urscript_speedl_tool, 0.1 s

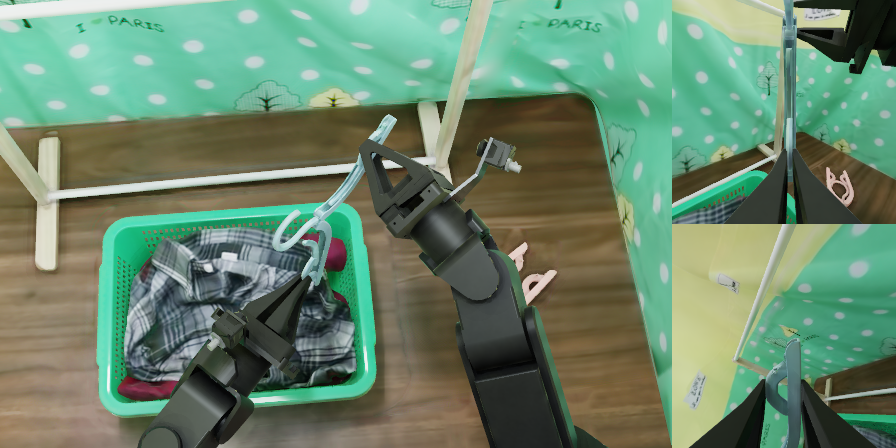R 40 762 404, -61 -4 79, 36 88 32, 27. L -39 886 305, 60 -14 79, 78 -10 -61, 4. Camera 1156, 0 92 39, 100 0 0

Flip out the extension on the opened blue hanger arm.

speedl(in_tool([-0.016, 0.045, -0.005, -0.13, -0.02, 0.57]), a=5) # right
rq_move(255) # right
speedl(in_tool([0.038, -0.007, -0.075, 0.04, 0.34, 0.04]), a=5) # left
rq_move(255) # left
